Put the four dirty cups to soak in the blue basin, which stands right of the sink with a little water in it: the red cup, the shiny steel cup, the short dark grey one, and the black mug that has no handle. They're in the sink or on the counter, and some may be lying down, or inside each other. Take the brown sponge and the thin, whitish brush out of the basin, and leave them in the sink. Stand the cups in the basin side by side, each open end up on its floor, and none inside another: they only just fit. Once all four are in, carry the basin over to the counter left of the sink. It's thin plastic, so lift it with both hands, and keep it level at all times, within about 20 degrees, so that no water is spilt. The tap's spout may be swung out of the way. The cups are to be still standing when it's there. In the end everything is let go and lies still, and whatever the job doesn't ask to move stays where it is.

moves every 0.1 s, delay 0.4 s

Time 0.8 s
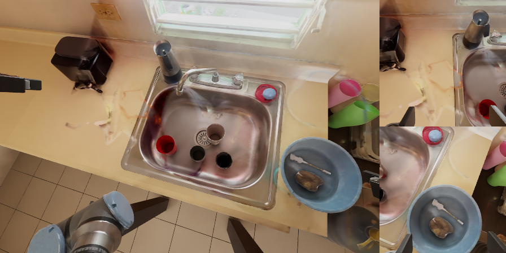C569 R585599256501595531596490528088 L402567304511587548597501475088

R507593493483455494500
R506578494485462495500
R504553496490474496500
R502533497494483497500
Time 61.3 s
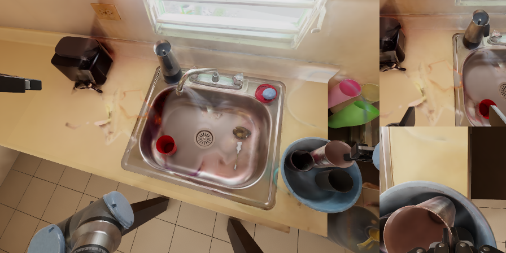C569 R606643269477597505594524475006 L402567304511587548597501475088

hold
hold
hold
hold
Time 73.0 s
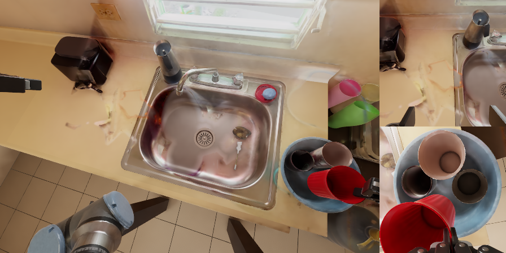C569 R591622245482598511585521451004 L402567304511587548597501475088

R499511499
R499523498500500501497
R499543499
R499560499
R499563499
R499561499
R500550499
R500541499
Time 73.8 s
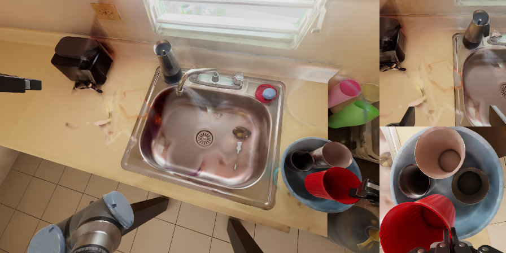C569 R590629244481598511585522451004 L402567304511587548597501475088

R500527500
R500517500
R500509500500500500517
R500505500500500500517
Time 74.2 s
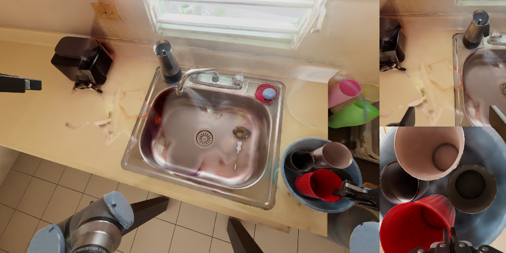C569 R590642244481598511585522451004 L402567304511587548597501475088

R500502500500500500517
R500501500500500500517
R500500500500500500508
hold
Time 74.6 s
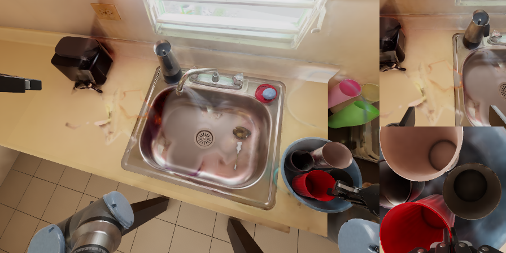C569 R590646244481598511585522451004 L402567304511587548597501475088

hold
hold
hold
hold
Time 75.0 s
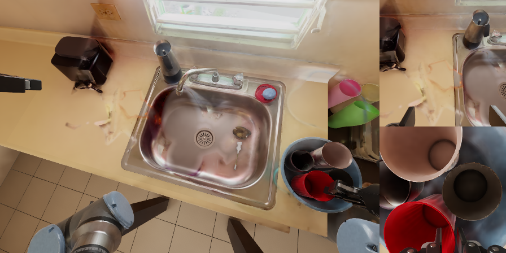C569 R590647244481598511585522451021 L402567304511587547597501475088

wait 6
R502493499 L512506496499499499500
R503485498 L524511492498499499500
R504479498 L547521486495498498492
R505474497 L565529480494497498492
R508473499500497500500 L581536475492496497487
R511473501500494500500 L591541472491495496487
R513473503500491500500 L596544470491495496486
R515474505500490501500 L599545469491495496489
R522480511500486501505 L600546468491495496487
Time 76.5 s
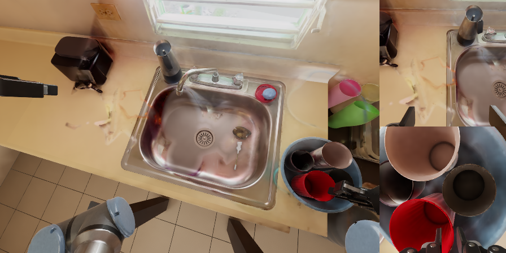C569 R591641244481598511585522452021 L414572301512589544597498477083

R529487516500483501505 L601546467490495496488
R535492521500480502507 L602547467490495496487
R539496524500478502507 L602547467490495496489
R542501526500477502505 L602547467490495496486
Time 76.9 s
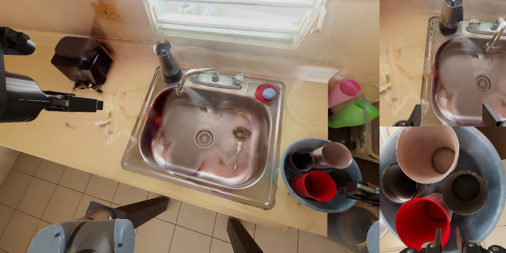C569 R595635245480598510588522458021 L437583294513592538598493482071

R543505528500476502500 L602547467490495496489
R544508529500475502505 L602547466490495496487
R545509529500475502500 L603546467490495496489
R540510525500478501500 L603546467490495496487
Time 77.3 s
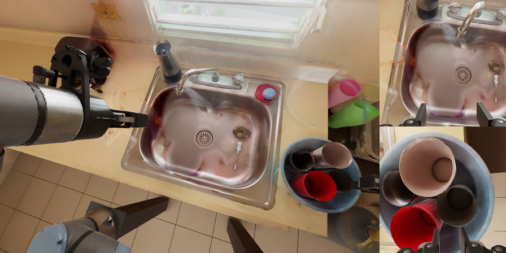C569 R603633250477597506594523473028 L461593286515594530598488486059

R534509521500481501500 L603546467490495496489
R529509518500484501500 L603546467491495496486
R525508516500486501500 L603546467491495496488
R518506511500490501500 L603546467490495496490
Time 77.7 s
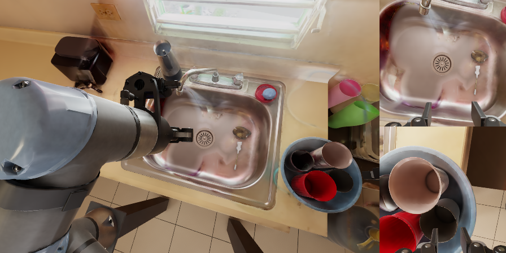C569 R612634256475597502596525491031 L483603280517596524598485491050

R512505507500493500500 L603547467490495496492
R507503504500496500500 L603547467490495496500
R504502501 L603547467490495496500
R502502500 L600546468490495496500
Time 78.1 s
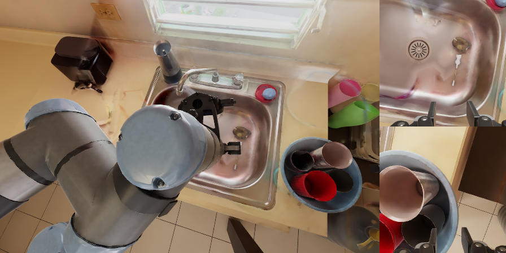C569 R620636261474597499596526506033 L510616271520597516598481497037

L597544469491495496500
L583538473492496496500
L569532477493497497500
L547522484495498498500
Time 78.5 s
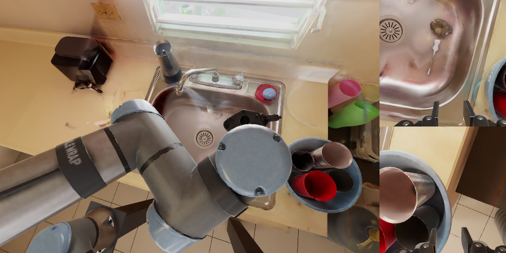C569 R622636262474597498596526509033 L535626264522597509597477503033

L530514490497499499500
L516508494
L508504497
L504502498
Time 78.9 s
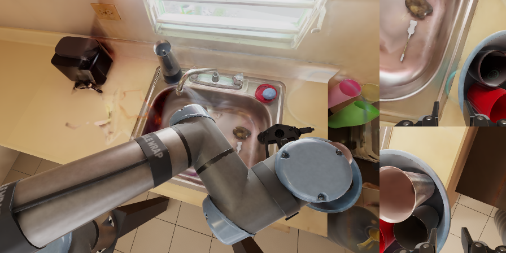C569 R622637262474597498596526509033 L554635258525597503597475508033

L502501499
hold
hold
hold
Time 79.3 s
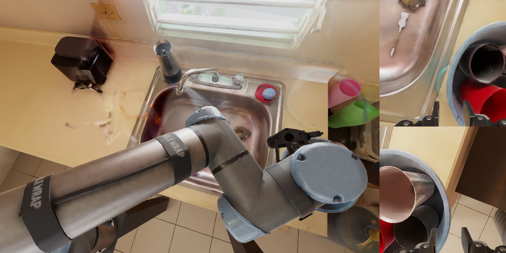C569 R622637262474597498596526509033 L557637256525597502596475509033

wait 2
R497513501 L503513502
R494526501 L507526504
R490541501 L510542504
R486553500 L513554504
R487551499 L512552503
R488546499 L511547502
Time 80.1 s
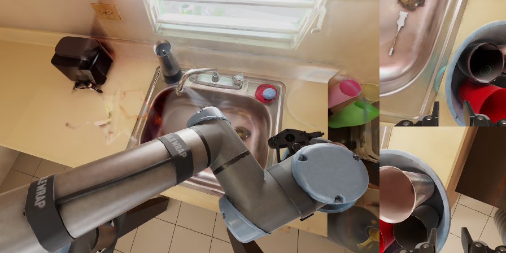C569 R622638262474597498596526509033 L558638256525597502596475509033

R491532499 L507533501
R494521500 L504521501
R496512500499500500468 L502512500500500500468
R498506500499500500468 L500506500500500500468
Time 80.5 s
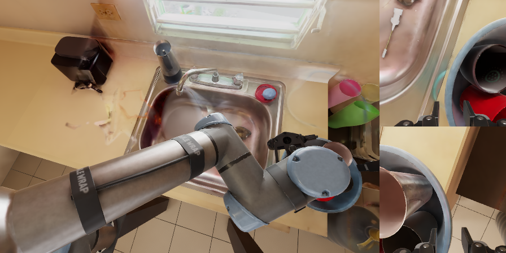C569 R619650262475597498596526509033 L561650257525597502596474508033

R499503500499500500468 L499503500500500500468
hold
R500501500500500500480 L499499500500500500478
R500501500500500500489 L499498500500500500489
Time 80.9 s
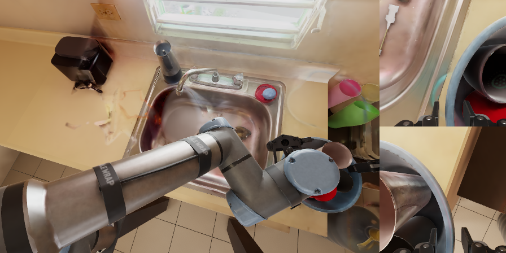C569 R618654262474597498596526509033 L563655258526597502596474508033

R500501500500500500489 L499498500500500500489
R500500500500500500489 L499498500500500500489
hold
hold
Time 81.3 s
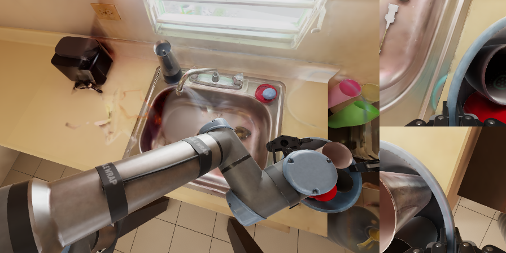C569 R617655262474597497596526509012 L562656257526597502596474508012

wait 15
R501490500 L500488500
R501479500 L500477500
R495466500 L494464501
R490454503 L489453503
R468459506 L468458505
R448467510 L448466508
R429477512 L429477510500499499490
R416486513501499500490 L416485511
R409491514 L408490512500498500490
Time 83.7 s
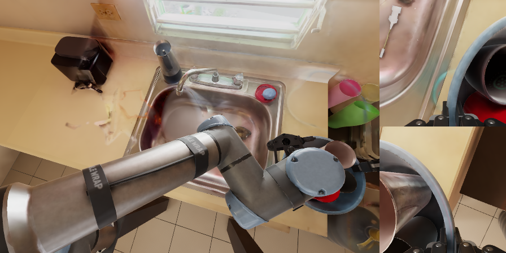C569 R616649262474597497596526509012 L561649257525597502596475509012

R405493515 L405493513
R404495515 L403494513
R403495515501499500490 L402495513
R403496515 L402495514501499499490
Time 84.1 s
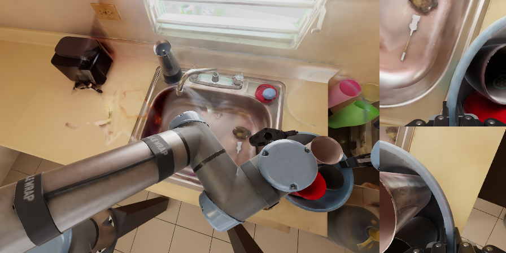C569 R600643264474597497596526509012 L546643260525597502596475509012

R403496515501498500490 L402496514
R403496516 L402496515501498499490
R403496517 L402497516
R403497517 L402497517
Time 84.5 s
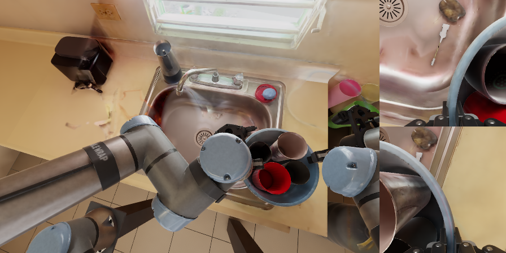C569 R577642268474597497596526510012 L523642263525597502596475510012

R403497518 L402498518
R403497519 L402498519
R403497520 L403498519
R404498521 L403499520
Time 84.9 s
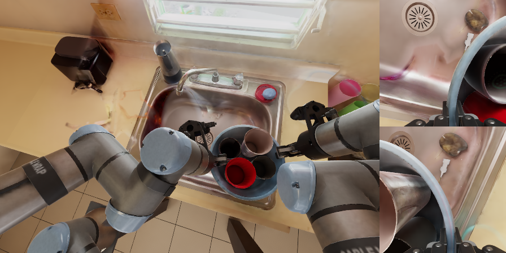C569 R554641272474597497596526512012 L499641266526597503596474511012

R404498523 L403499521
R404498523 L403499522
R404498524 L403499523
R404498525 L403499524
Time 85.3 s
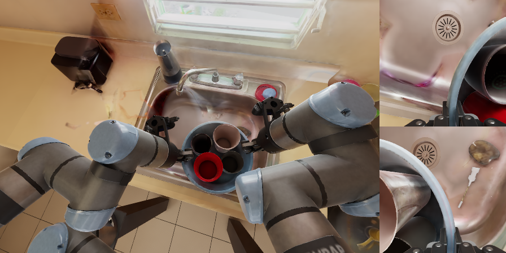C569 R527641277474597497596526512012 L473641272526597503596474512012

R404498525 L403499524
R404498525 L403499525
R404499526 L403499525
R404499526 L403499525
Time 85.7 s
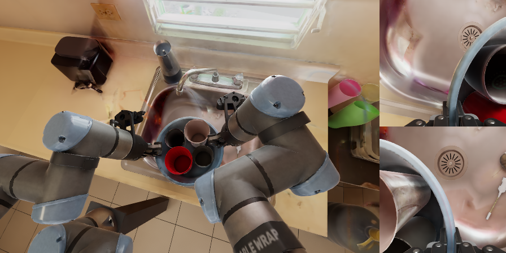C569 R504641283474597497596526512012 L450641277526597503596474512012

R404499527 L403498526
R404499529 L403498528
R404499530 L404499529
R405500532 L404499532
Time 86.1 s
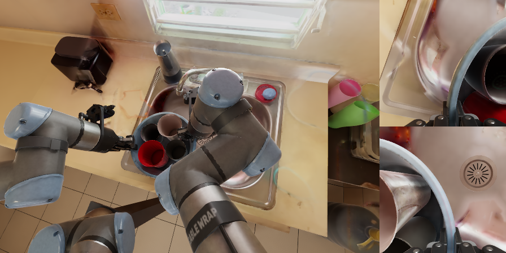C569 R481641289475597497596526512012 L427641283526597503596474512012

R405500533 L404500533
R406501535 L405501535
R406501536 L405501537
R406501537 L406502539
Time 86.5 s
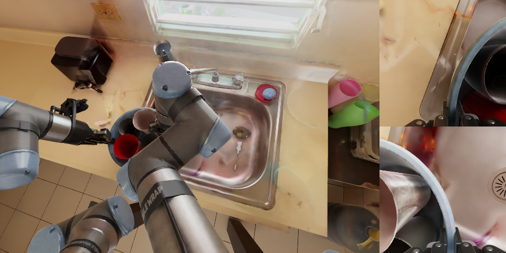C569 R458641296475597497596525512012 L404641290526597503596474512012

R407502538 L406502540
R410502538 L409503539
R413503537 L412503539
R430514530 L429514531
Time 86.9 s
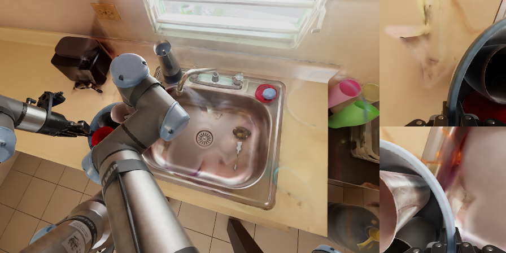C569 R436642305475597497596525512012 L382642299526596503596474512012

R446524522 L445525524
R465530514 L465530516
R480531508 L479532510
R489528504 L488528506
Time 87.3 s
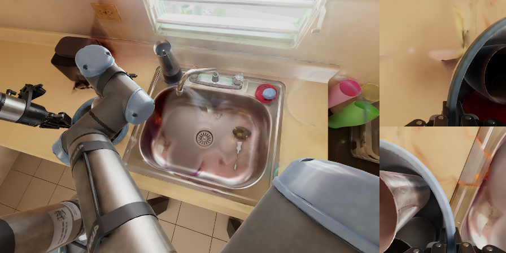C569 R417643313475597497596525512012 L363643307526596503596474512012

R494524502 L494524504
R497516501 L496517502
R498510500 L498511502
R499505500 L498506501
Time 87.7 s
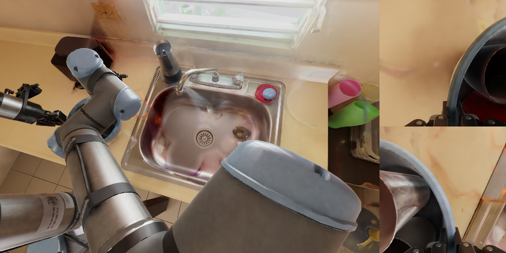C569 R408649317475597497596525512012 L353649311526596503596474512012

L498502501
hold
hold
hold
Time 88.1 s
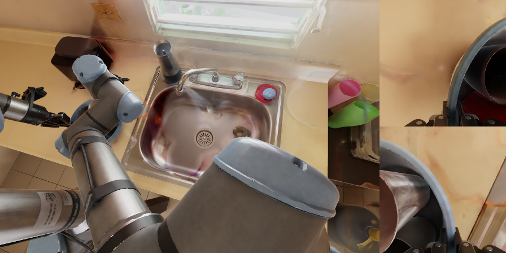C569 R407654317475597497596525512012 L352654311526596503596474512012

R500500500499499500519 L500500501500500500519
R500500500499499500519 L500500501500500500519
R500500500499499500519 L500499501500500500519
R501500500499500500519 L500499501500500500519
